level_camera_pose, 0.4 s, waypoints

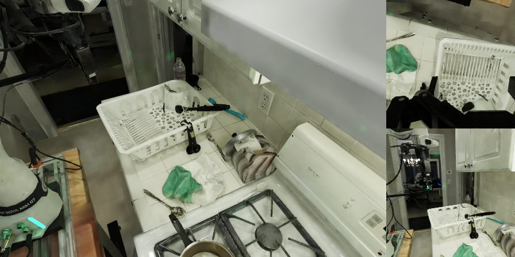R -278 289 502, -3 99 12, -67 -11 74, 85. Camera 712, 0 69 72, 100 0 0
R430572375497599512433489574085

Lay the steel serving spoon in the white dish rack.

R435581371498599511443490582041
